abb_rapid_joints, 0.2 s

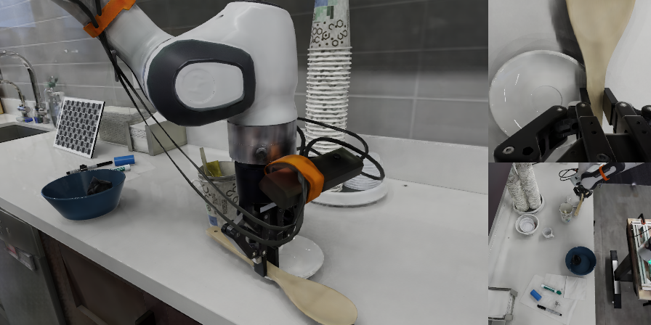R joints -42 18 6 -120 -4 138 -108, 471 -343 38, 0 0 -100, -97 25 0, 19. Camera 133 -573 341, 75 58 -33, 59 -80 -6
MoveAbsJ [-41.8,18.5,5.7,-119.6,-3.7,138.0,-108.2], vmax, fine, tool0;
g_MoveTo 19.1;

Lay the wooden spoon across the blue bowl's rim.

MoveAbsJ [-41.6,18.3,5.6,-119.5,-3.5,137.7,-108.4], vmax, fine, tool0;
g_MoveTo 0.4;
